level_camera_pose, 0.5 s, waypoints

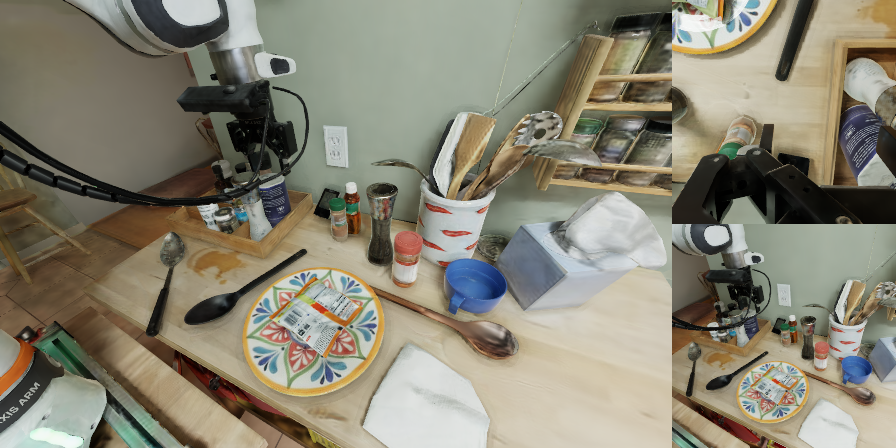R -157 219 510, 2 100 2, -90 1 43, 77. Camera 449, -5 59 81, 100 8 0
R461555377502600502410501543077

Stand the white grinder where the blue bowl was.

R441549388500600500418501558088
